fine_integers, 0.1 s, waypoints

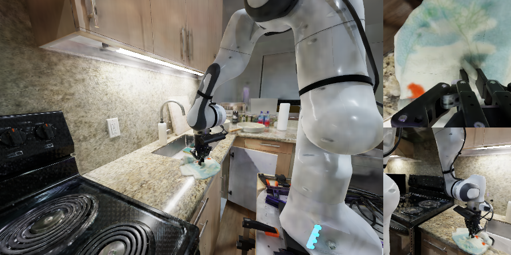R 414 -191 29, 1 0 -100, 54 84 1, 15. Camera 164 442 392, 42 -88 -24, -90 -43 -2
41375,-19057,2913,8751,30115,77,1488

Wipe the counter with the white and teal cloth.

37863,-25019,2615,9534,29972,-61,4
